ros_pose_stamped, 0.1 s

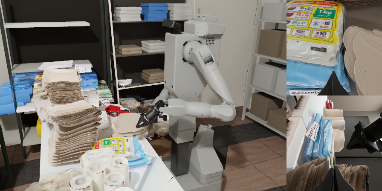R 323 121 115, 51 86 -1, 1 1 100, 3. L 484 266 173, 77 -7 -63, -9 -100 0, 0. Camera 971 1695 944, -32 -88 -34, -94 35 0
right_pose: {position: {x: 0.3227, y: 0.1206, z: 0.1147}, orientation: {x: 0.187, y: 0.685, z: 0.680, w: 0.183}}
right_gripper: {position: 0.0029}
left_pose: {position: {x: 0.4842, y: 0.2655, z: 0.1728}, orientation: {x: 0.901, y: -0.043, z: 0.431, w: 0.020}}
left_gripper: {position: 0.0000}

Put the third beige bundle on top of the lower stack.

right_pose: {position: {x: 0.3042, y: 0.0710, z: 0.1164}, orientation: {x: 0.181, y: 0.689, z: 0.678, w: 0.178}}
right_gripper: {position: 0.0000}
left_pose: {position: {x: 0.4841, y: 0.2656, z: 0.1727}, orientation: {x: 0.901, y: -0.043, z: 0.430, w: 0.020}}
